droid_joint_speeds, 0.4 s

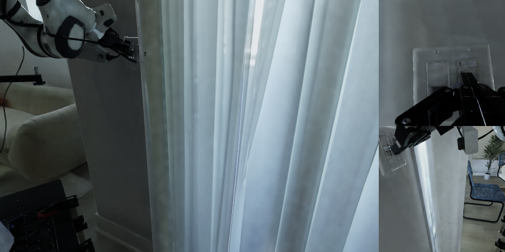R joints -2 -9 37 -145 10 198 3, 539 344 422, 76 41 -50, -43 90 9, 0. Camera 186 -576 510, 52 76 -39, 82 -57 -2

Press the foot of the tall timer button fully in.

[-0.10, 0.13, 0.01, 0.04, 0.03, -0.01, -0.02, 1.00]
